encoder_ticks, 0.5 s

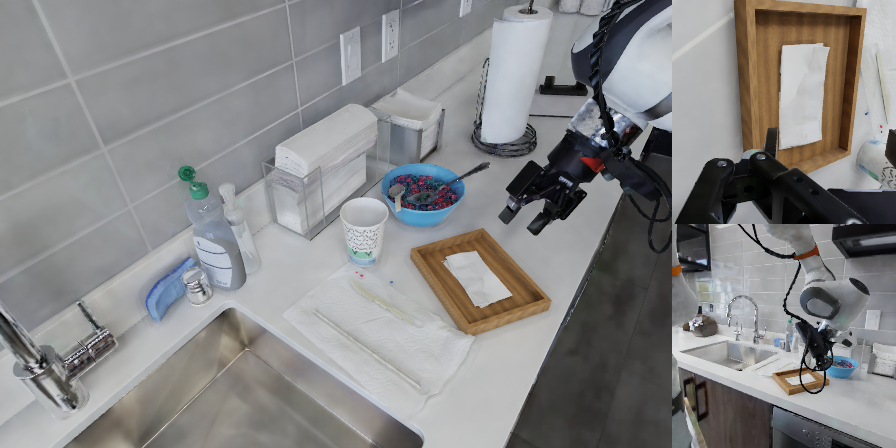R joints -52 10 37 -137 44 135 -37, 491 -18 115, 12 55 -82, 19 80 57, 80. Camera 170 508 604, 67 -37 -65, -52 -85 -5
1458,2160,2473,488,2549,3586,1629,80

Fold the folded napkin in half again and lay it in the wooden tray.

1452,2158,2481,487,2553,3585,1619,80
